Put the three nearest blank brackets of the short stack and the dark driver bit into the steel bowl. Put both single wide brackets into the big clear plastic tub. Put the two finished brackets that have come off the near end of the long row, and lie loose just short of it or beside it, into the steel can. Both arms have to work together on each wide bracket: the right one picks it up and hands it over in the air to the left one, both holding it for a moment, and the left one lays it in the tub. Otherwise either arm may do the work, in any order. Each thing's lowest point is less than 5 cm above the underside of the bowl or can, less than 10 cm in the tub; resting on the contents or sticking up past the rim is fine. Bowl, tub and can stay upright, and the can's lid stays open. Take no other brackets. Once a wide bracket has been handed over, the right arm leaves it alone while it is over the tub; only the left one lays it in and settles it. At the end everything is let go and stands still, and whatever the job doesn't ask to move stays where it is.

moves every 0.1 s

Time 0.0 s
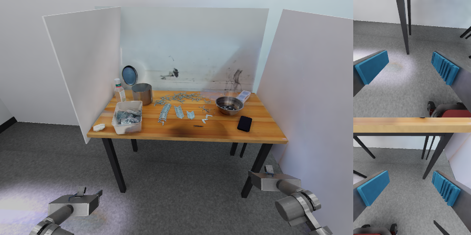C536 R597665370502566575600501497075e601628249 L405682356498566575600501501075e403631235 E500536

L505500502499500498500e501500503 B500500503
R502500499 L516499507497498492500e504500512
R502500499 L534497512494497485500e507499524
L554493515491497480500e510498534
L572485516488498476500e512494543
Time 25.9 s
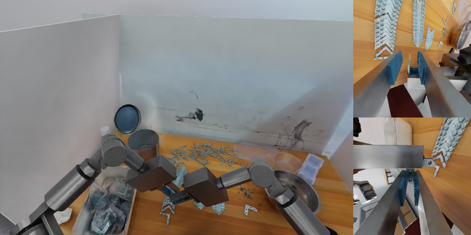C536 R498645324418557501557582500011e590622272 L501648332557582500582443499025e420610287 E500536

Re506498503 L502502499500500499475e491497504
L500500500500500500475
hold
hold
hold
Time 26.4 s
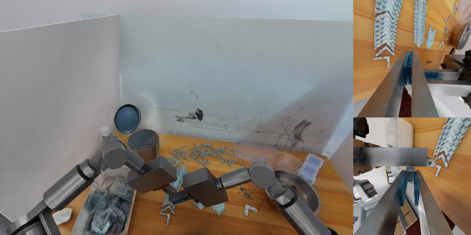C536 R497645324418557501557582500011e591622272 L500649332557582500582443500001e418610288 E500536

hold
hold
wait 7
R500500500500500500518
R500500500500500500518
R500500500500500500507
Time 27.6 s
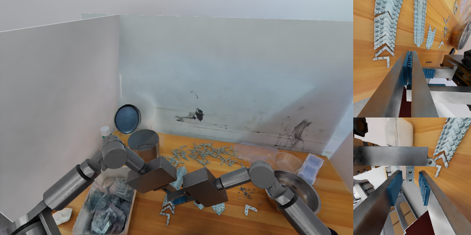C536 R497645324418557501557582500028e592622272 L501649332557582500582443500001e418610288 E500536

hold
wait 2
R505496500 L497497499
R510493500 L494494500
R511492500 L493492500
R511492500 L493492500
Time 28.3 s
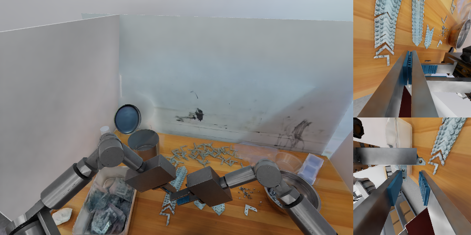C536 R501643324418557500557582500028e593622272 L500646332557582500582443499001e417609289 E500536

R507496500 L496496500e490495505
R502500501 Le492496504
hold
hold
hold
L494500502500501501500e498499501
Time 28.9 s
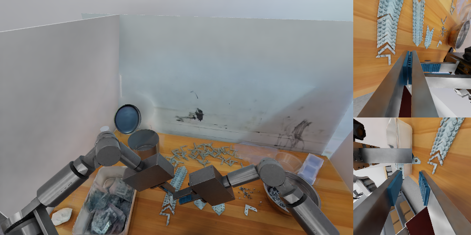C536 R502642324418557500557582500028e594622272 L498645332557582500582443499001e414608290 E500536

L477500505501502505500e496497502
L457498508502503510500e493496503
L441496509503504513500e491494504
L432493508502504514500e489494504
L430491504500504515500e490493505
